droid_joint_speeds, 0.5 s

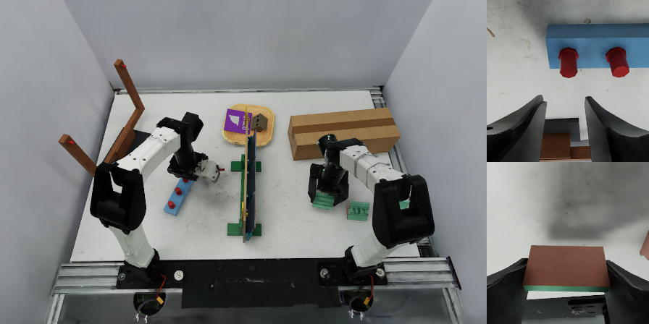R joints 11 92 58 -57 0 24, 228 -246 47, 1 0 -100, -21 -98 0, 64. L joints -21 104 80 -67 0 91, 324 226 88, 0 1 -100, -93 37 1, 40. Camera -161 5 959, 51 1 -86, -1 -100 -2

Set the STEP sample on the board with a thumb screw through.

[0.00, 0.00, 0.00, 0.00, 0.00, 0.00, 0.75, 0.02, -0.08, -0.30, 0.26, 0.01, 0.64, 0.55]
